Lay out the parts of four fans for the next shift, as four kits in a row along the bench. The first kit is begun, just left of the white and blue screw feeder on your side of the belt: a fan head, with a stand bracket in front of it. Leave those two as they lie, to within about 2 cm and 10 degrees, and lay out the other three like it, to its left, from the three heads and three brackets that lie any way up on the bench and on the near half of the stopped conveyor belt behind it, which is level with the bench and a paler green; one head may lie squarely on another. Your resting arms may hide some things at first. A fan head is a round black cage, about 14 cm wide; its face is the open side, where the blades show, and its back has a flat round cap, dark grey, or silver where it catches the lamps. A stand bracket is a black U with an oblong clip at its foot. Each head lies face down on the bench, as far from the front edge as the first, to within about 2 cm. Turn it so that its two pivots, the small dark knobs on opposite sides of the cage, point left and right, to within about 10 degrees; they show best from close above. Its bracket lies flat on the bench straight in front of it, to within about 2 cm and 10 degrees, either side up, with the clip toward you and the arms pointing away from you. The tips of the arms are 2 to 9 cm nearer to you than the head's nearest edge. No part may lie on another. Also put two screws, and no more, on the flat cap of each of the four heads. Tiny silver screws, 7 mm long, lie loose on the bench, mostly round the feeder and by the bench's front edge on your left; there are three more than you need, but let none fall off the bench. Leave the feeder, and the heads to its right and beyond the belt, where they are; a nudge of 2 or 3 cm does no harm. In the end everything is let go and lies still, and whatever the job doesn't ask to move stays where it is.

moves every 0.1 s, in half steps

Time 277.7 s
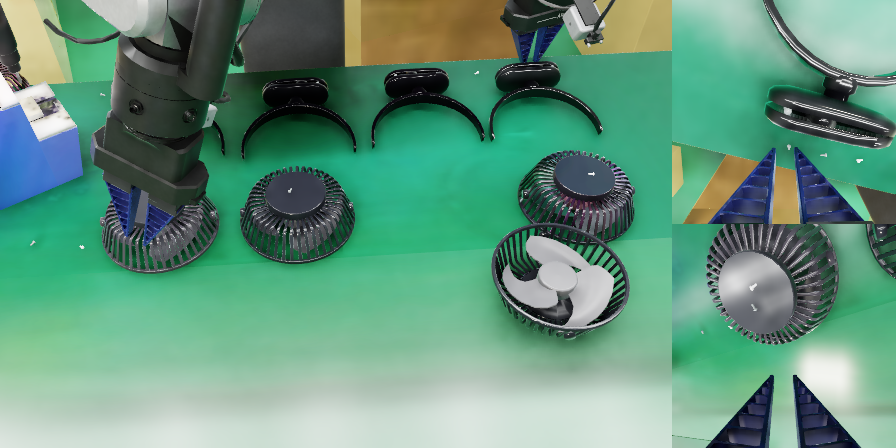C548 R440638370469595494587526459021e425563430 L574652471504600500407503464020e607533494

R401524539480538494500e441616591
R395522541480534494500
R393520539478530494500
R388518537476530496500
R406528531480526496500e477548582
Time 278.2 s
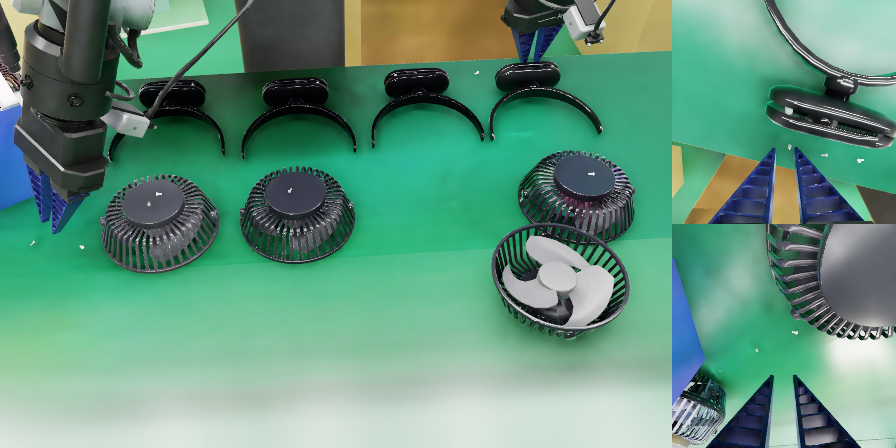C548 R412644379469594484572512431021e412584452 L574652471504600500407503464020e608532494

R424536525484522496500
R456538515490514496500
R474536508496506500500e524518528
R494526502e536516516
R502520506
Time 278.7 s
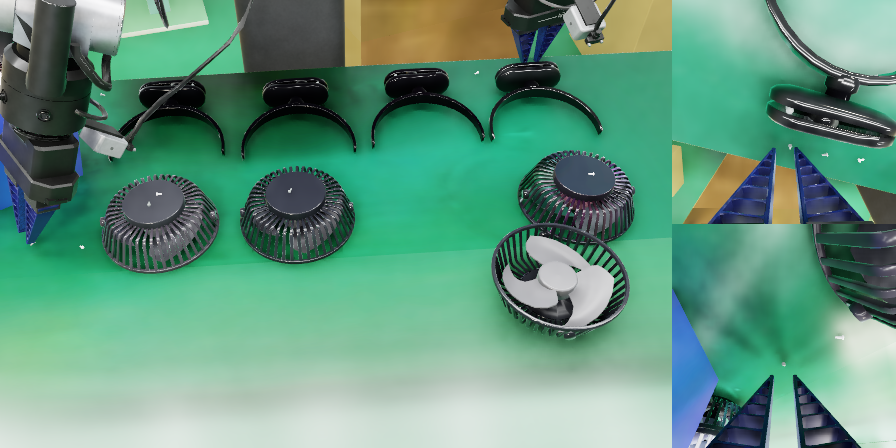C548 R403652382469593481566507425021e414590462 L574652471504600500407503464020e608532494

R500506500
hold
Re510502502
Re510502502
hold
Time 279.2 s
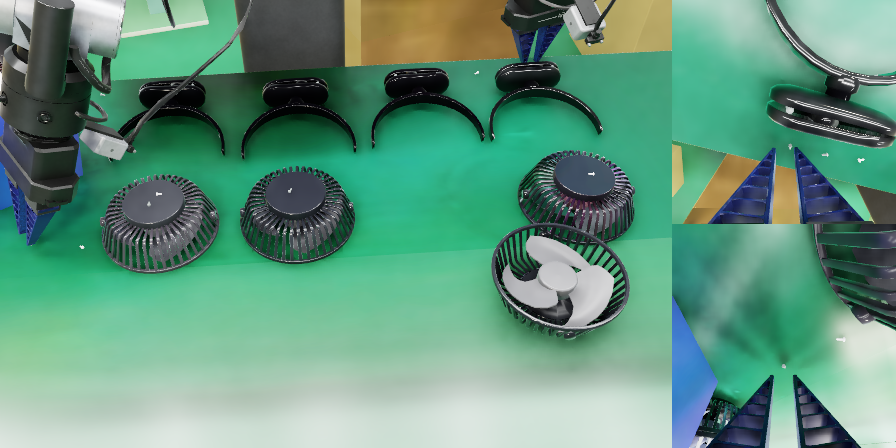C548 R403652382469593481566507425021e415590462 L574652471504600500407503464020e607533494

hold
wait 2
R500502500 L496502500
R500504500 L492504502
R502508502 L490506500
R502510504e528508508 L490510502
